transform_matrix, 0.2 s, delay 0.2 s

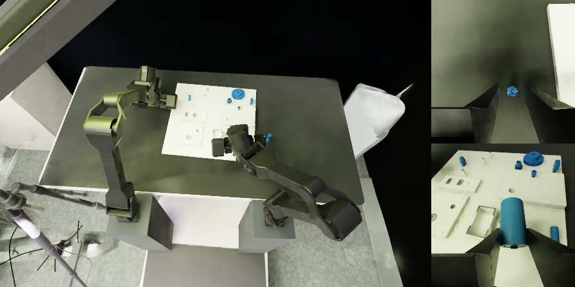R 267 -108 76, 74 19 -64, 18 -98 -8, 26. L 472 208 18, 51 -4 -86, -9 -100 0, 29. Camera -190 -45 887, 47 0 -88, 3 -100 1
right matrix: 0.643 0.183 0.743 0.267 0.057 -0.980 0.192 -0.108 0.763 -0.081 -0.641 0.076; gripper: 0.026
left matrix: 0.853 -0.091 0.514 0.472 -0.080 -0.996 -0.042 0.208 0.516 -0.005 -0.857 0.018; gripper: 0.029

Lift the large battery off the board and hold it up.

right matrix: 0.277 0.657 0.701 0.252 0.562 -0.703 0.436 -0.075 0.779 0.273 -0.564 0.105; gripper: 0.000
left matrix: 0.845 -0.117 0.523 0.463 -0.106 -0.993 -0.051 0.204 0.525 -0.012 -0.851 0.041; gripper: 0.028
